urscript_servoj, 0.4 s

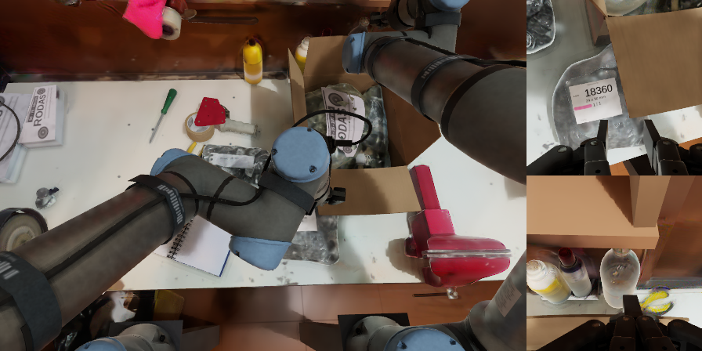R joints -87 -121 -90 -17 88 2, 811 -359 341, 67 -1 -74, 0 -100 0, 0. L joints -121 -90 -128 -38 83 -22, 319 -126 264, 15 -24 -96, -20 -96 21, 33. Camera 82 6 890, 44 -3 -90, -3 -100 2
servoj([-1.5124, -2.1057, -1.5743, -0.2976, 1.5326, 0.0294]) # right
rq_move(255) # right
servoj([-2.1102, -1.5666, -2.2286, -0.6592, 1.4432, -0.3895]) # left
rq_move(160) # left

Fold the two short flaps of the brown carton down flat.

servoj([-1.5120, -2.1486, -1.5447, -0.2843, 1.5325, 0.0294]) # right
servoj([-2.0651, -1.5875, -2.3517, -0.3896, 1.3748, -0.1893]) # left
rq_move(255) # left
